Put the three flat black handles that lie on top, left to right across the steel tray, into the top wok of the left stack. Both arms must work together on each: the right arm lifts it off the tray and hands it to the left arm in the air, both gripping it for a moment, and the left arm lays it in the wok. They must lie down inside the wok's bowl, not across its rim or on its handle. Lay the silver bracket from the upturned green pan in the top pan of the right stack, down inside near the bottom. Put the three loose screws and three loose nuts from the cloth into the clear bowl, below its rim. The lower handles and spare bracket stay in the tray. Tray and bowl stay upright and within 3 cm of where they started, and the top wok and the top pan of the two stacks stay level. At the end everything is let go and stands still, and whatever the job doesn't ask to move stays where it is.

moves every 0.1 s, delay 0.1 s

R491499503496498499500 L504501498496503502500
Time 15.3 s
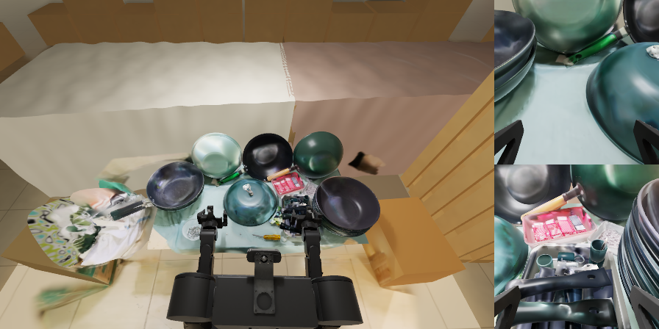C551 R571760383504536593600498496099e577771266 L456761386504537593600499496099e440771270

R481500506491496499500 L509504495491506504500
R471492514490494499491 L513500494490509506500
R465488518490493499491 L515496495489510507500
R462489517490492499489 L516495496489510507500
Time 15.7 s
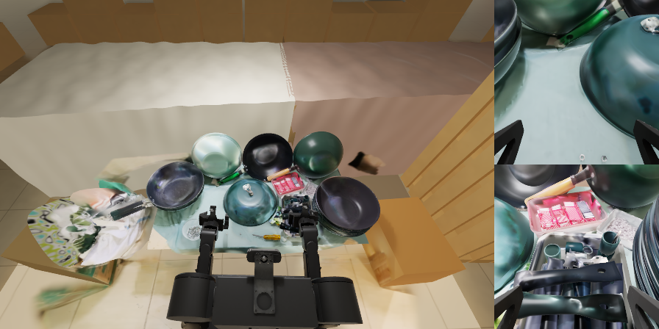C551 R565760385501550587600496501092e576771273 L459765382508552585599504488099e437770272

R461494515488492499494 L516495496489511506500
R463496515487493499492 L516496495489511507500
R462495516487493499495 L514497495489510508500
R461494517487492499491 L516498495489510506500
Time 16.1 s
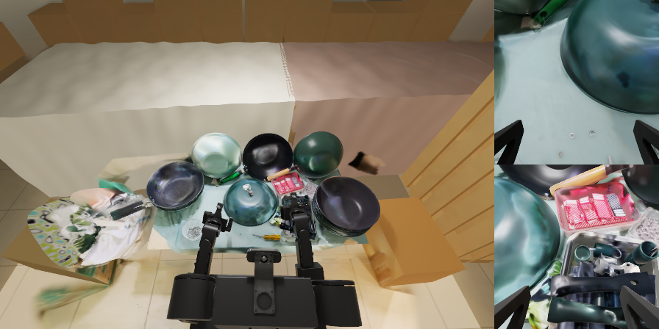C551 R552758390494565576599495512080e572769289 L465765379514568572595510472099e432769279

R462495516487492499494e490486544 L516498495489510506500
R462495516487493499491e492484544 L514500495488511507500
R463497515486492498494 L513501496488511507500e484489529
R462497515486492498491 L510504497487510508500e446466545
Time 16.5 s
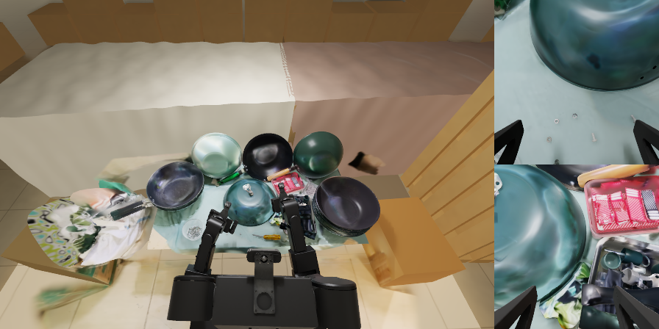C551 R540756395489579561598497521067e572762307 L472765375517581555589511456099e428765289

R460496515486492499495 L508507497487510509500
R484499518487491487491e556419578 L501509497488512514500
R489500522488494488494 L508511494486511511500e461437561
R470505515487493494492 L515517491486512511475e484450554
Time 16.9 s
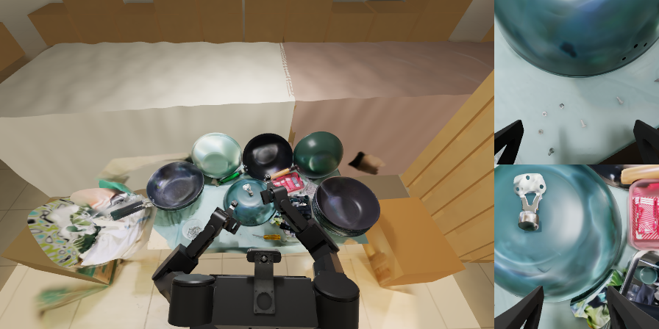C551 R525753401482589542594503533055e586740332 L477768372516592535581508442099e408747309

R465509512488494496500e473467531 L513521493488511511475
R469510514491497497495 L511525493487509509466
R479506516496499497500 L508524494489507508480e508482526
R482508511496499499500 L507517499492506506491
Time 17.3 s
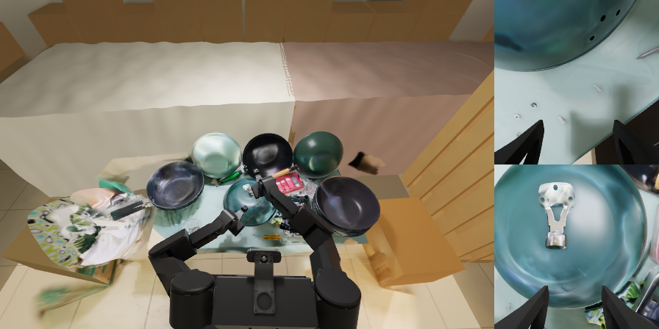C551 R513755407483594529592505539047e580727344 L482776367509598516571505429056e407734325

R489506506496499499500e493480513 L504509501496503503500
R490503506497499499500e495475514 L504509500496502503480e505488515
R495499511500499496500 L504510498495503503480e505483519
R497503509 L500507504497503505490
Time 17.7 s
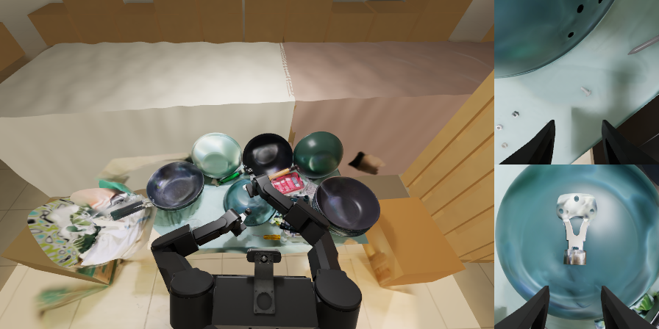C551 R507758409483595524591506541046e575722348 L485780365506600507566501425036e409730331

R493505505 L500507503497502504500
R488502502498498500500e492483509 L503509499497502503500
R488501503e492479510 L505507499497502502500e507483517
R497498509501499496500 L504506500496503502500e506478520
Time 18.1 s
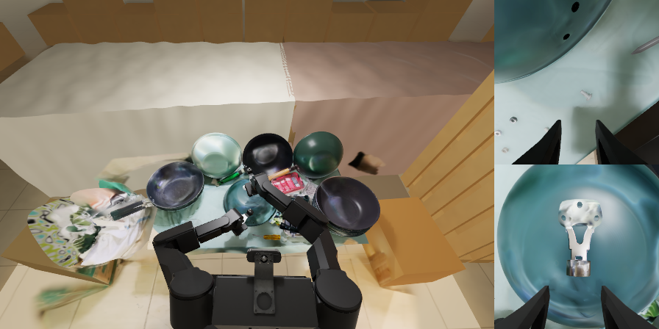C551 R505760411482596521591508542046e573719350 L486783364503600502564500423030e411727335

R496500506 L497502506499503505500
R493501502 L498503504
R493498500e495492504 L501504499e503496505
R496497500e497492503 L501503499e503496504
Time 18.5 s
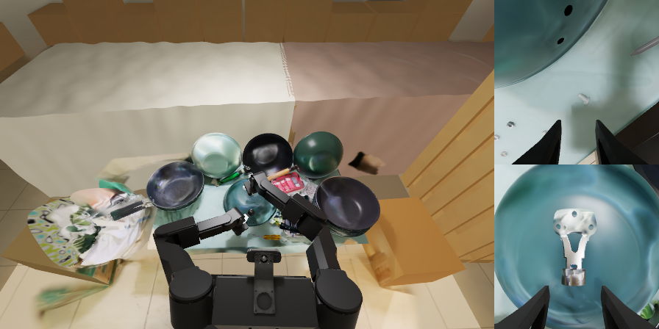C551 R504761412483596521591507541046e572716352 L486784365501600500563499422030e413722339

R500496503 L500500502
R500497502 L500499504
R500498502 L501500503
R500498502 L501500503
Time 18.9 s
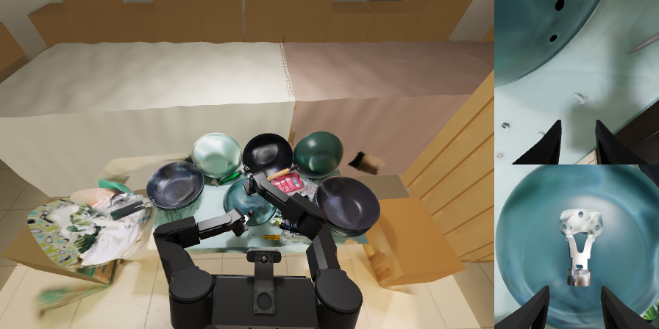C551 R504760412483596521591507542046e571714352 L486784364501600499562499422030e413722340

hold
hold
hold
hold
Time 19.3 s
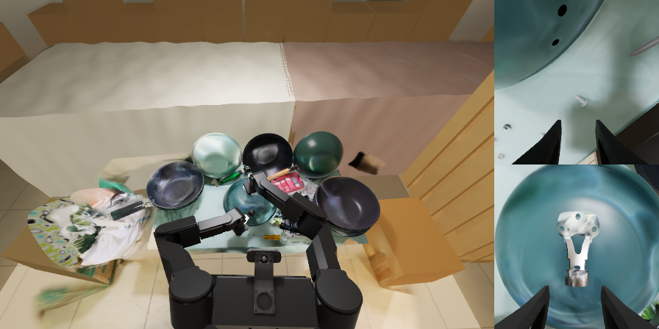C551 R504760413483596521591507541046e571714352 L486784365500600500562500422030e413721340

R498500499
hold
R498502500 L501502500
R499505500 L502505500
R500508500 L502507500e504490508
R500510499e500495502 L502508499e504486511
R500510498e500493502 L499504502
